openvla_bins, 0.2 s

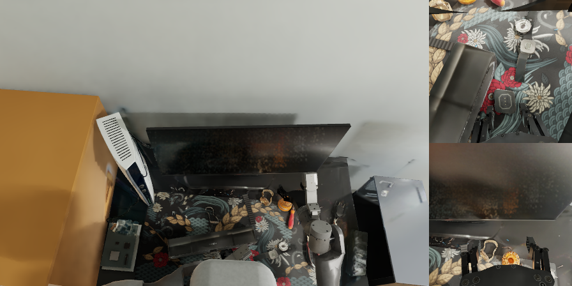R 273 154 1162, -11 -45 89, 99 -7 8, 72. L 89 431 1219, 53 3 85, 56 74 -37, 42. Camera 1325, 2 -45 -89

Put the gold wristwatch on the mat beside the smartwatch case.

128 128 128 128 127 128 255 122 118 106 128 129 130 46
